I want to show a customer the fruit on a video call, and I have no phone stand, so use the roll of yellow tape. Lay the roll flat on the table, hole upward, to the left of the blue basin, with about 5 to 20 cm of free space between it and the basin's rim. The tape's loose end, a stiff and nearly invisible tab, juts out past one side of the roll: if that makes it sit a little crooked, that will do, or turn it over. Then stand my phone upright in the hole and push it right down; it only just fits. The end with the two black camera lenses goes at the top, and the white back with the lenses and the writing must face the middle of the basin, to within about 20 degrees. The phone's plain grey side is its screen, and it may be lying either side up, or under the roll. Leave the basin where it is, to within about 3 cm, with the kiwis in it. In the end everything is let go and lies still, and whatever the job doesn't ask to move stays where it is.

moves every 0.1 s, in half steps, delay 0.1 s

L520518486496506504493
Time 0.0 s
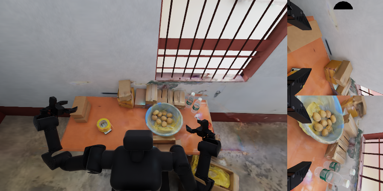C555 R599805392467558575592502539108e583787270 L355776421542559569587498450108e366764308

L542536474490510510493
L550544469488512511494
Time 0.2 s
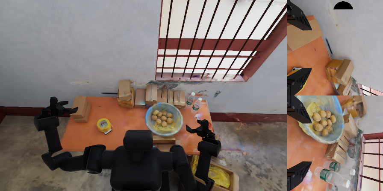C555 R599805392467558575592502539108e583787270 L357778420542561567585499448106e366765307

L550544469488512511490
L549546467486512511492
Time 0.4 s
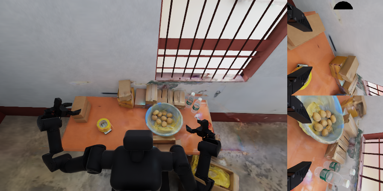C555 R599805392467558575592502539108e583787270 L362782417542565563583500444101e366766305

L549542467487512510495
L549544467488512511491
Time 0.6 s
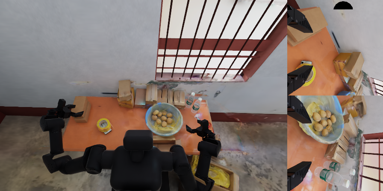C555 R599805392467558575592502539108e583787270 L367786414542570558581501441096e366766303

L552546467488512511493
L550544469487512510494
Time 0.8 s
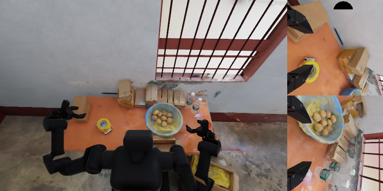C555 R599805392467558575592502539108e583787270 L372790411541573554578501438092e367767301

L549544467487512510490
L550546466487512512492
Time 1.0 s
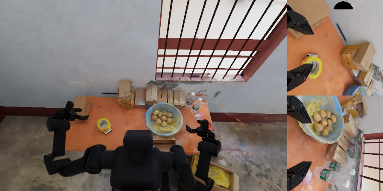C555 R599805392467558575592502539108e583787270 L376794408541577549576501435087e367767299

L549544467487512512494
L550542469488512511491
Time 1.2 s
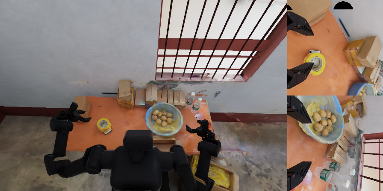C555 R599805392467558575592502539108e583787270 L381799404540581544573501432082e367767298

L550544466488512511493
L549544467488512511495
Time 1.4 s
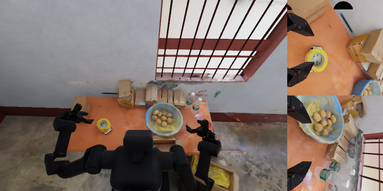C555 R599805392467558575592502539108e583787270 L386803401538584539570502429078e366766297

L549544467487512512491
L549544467487512512492
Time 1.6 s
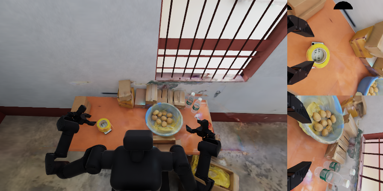C555 R599805392467558575592502539108e583787270 L391807398536587534567501426074e366765296

L547540468487512510494
L530526479491508505500
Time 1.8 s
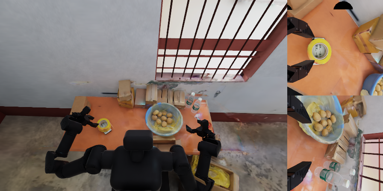C555 R599805392467558575592502539108e583787270 L396811395534590529564501423069e365764297

L523520486496506504493
L521518488497506506493
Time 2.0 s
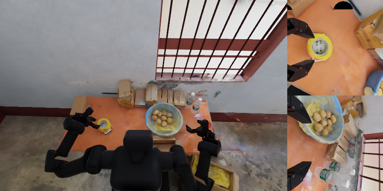C555 R599805392467558575592502539108e583787270 L399814393533591526562500422067e365764297

L522518485494506506494
L519514488496504504500
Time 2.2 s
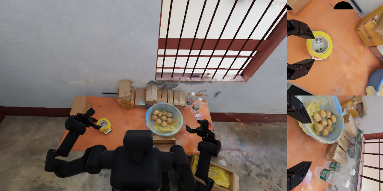C555 R599805392467558575592502539108e583787270 L401816391532592523561499420063e365763298

L514512492497504503500
L513510493497504503500
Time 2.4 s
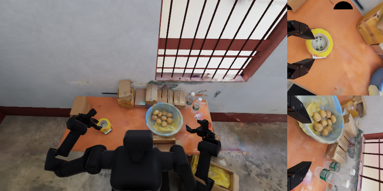C555 R599805392467558575592502539108e583787270 L402817390531593522559499420061e364763299

L511508495
L511508495497502503500
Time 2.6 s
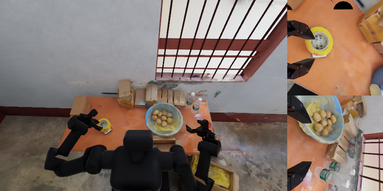C555 R599805392467558575592502539108e583787270 L403818390530593520559499419061e364762299

L511508495497502503500
L510506496497504503500
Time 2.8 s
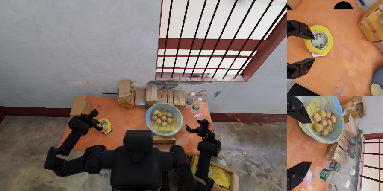C555 R599805392467558575592502539108e583787270 L405819389530594519558498419061e364762300

L506502497
hold
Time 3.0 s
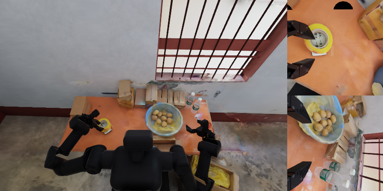C555 R599805392467558575592502539108e583787270 L406820388529594518557498418061e364762300

hold
hold
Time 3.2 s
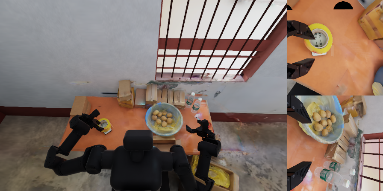C555 R599805392467558575592502539108e583787270 L406820388529594518557498418061e364762301

L510526504501498499500
L520554509503498497500
L517542503
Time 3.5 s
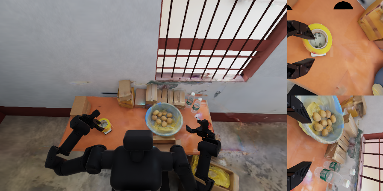C555 R599805392467558575592502539108e583787270 L407823389529594519558499418061e365763301

L514536503500500497500
L514538512503500497500
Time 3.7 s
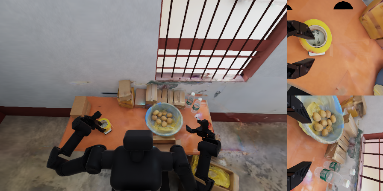C555 R599805392467558575592502539108e583787270 L408827390530593519558498418061e366766300

L517544506
L508524503
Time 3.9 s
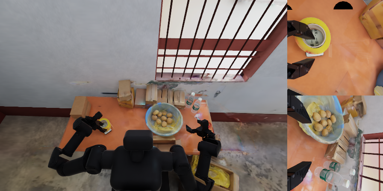C555 R599805392467558575592502539108e583787270 L410831390531593520558498418061e367768300

L508518503501500499500
L508520506
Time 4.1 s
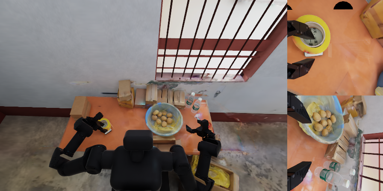C555 R599805392467558575592502539108e583787270 L411833391531593520557498418061e368769301

L508522503
L506516503500500497500
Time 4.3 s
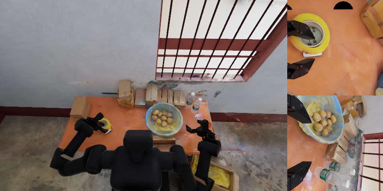C555 R599805392467558575592502539108e583787270 L412835391532593520557498418061e369770301

L504514504
L504516504
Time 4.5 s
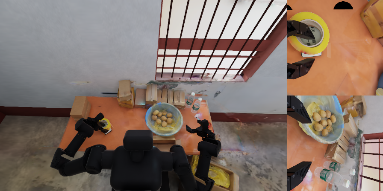C555 R599805392467558575592502539108e583787270 L412837391532592520557498418061e369771301

L506514503
L506514503501500499500
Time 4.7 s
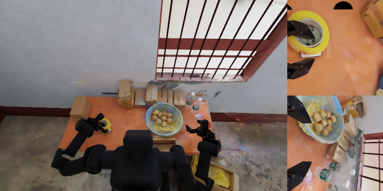C555 R599805392467558575592502539108e583787270 L413838392533592520557497418061e370772301

L503508503
L501504501
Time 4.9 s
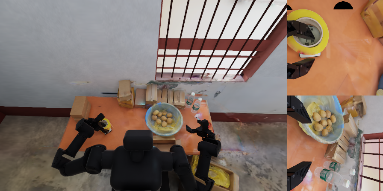C555 R599805392467558575592502539108e583787270 L413839392533592521557498418061e370772301

hold
hold
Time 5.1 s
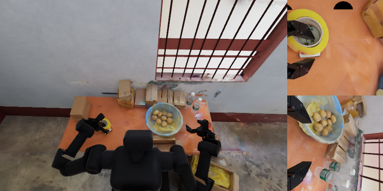C555 R599805392467558575592502539108e583787270 L413840392533592521557498418061e370772301

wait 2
L500502500500500500460
L500500500500500500460
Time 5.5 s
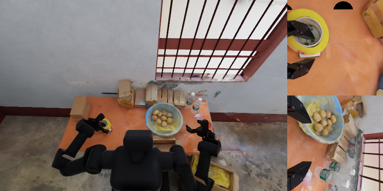C555 R599805392467558575592502539108e583787270 L413840392533592521557498418057e370772301

L500500500500500500460
L500500500500500500466
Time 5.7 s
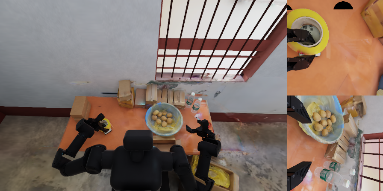C555 R599805392467558575592502539108e583787270 L413840392533592521557498418031e370772301

L501500499500500500472
L501500499500500500472
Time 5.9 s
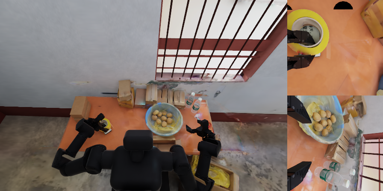C555 R599805392467558575592502539108e583787270 L413840392533592521557498418028e370772301

L501500499500500500472
L504462499
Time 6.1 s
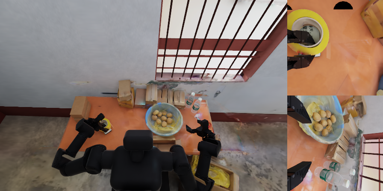C555 R599805392467558575592502539108e583787270 L413840392533592521558498418028e370772301

L507424499500504500490
L525428512504516502490
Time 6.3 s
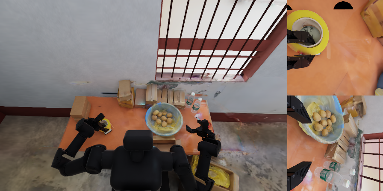C555 R599805392467558575592502539108e583787270 L414836391534592519557496418028e369771302

L539454523504524502490
L559482518501530501490
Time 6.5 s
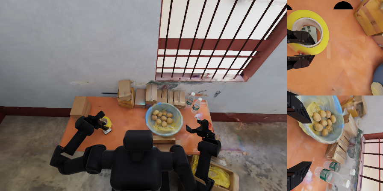C555 R599805392467558575592502539108e583787270 L417830392534592518552498415028e368768305

L563492523503534503490
L567498521503538500490
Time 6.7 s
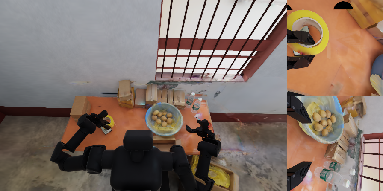C555 R599805392467558575592502539108e583787270 L423828394536592514542498409028e368767310

L566500523503536500490
L567502524501536501490
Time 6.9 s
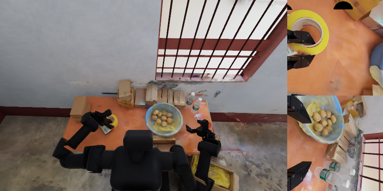C555 R599805392467558575592502539108e583787270 L430829395537592510529498404028e370768316

L569500523501536501490
L567500524504536502490
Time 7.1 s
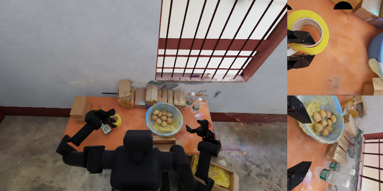C555 R599805392467558575592502539108e583787270 L437829397538592505517498401028e373769322

L567500524504536502490
L565506521501534501490
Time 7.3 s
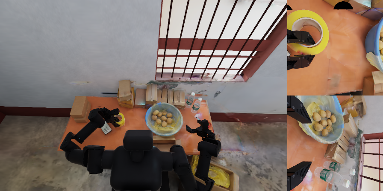C555 R599805392467558575592502539108e583787270 L444830399538593501504499400028e376771328

L556510521501530501490
L531506515501516501490
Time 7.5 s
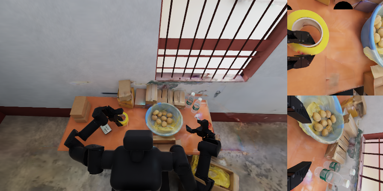C555 R599805392467558575592502539108e583787270 L450831400537593496491499400028e381772333

L517516512500510500490
L513526510500508500490
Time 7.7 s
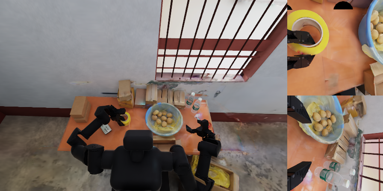C555 R599805392467558575592502539108e583787270 L453832401537593494486500401028e383773336

L513524505500506500490
L506520506
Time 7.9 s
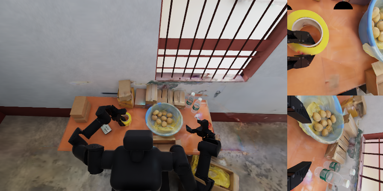C555 R599805392467558575592502539108e583787270 L455835402537593493483499401028e385774337

L501518507
L500518503
